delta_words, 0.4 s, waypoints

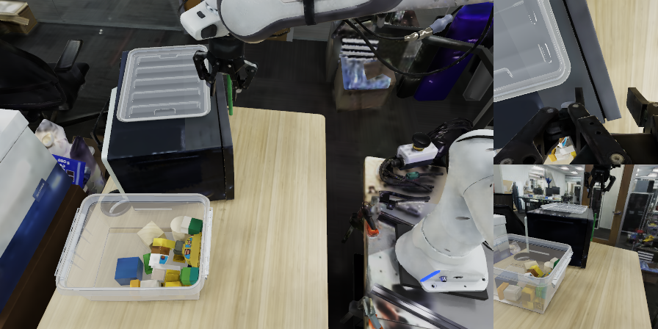R -54 510 596, -10 99 -2, 97 10 -20, 47. Camera 849, 0 80 60, 100 0 0

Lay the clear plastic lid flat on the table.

R left 61 down 19 away 118 tipaway 2 ccw 18 tipleft 2 close 4
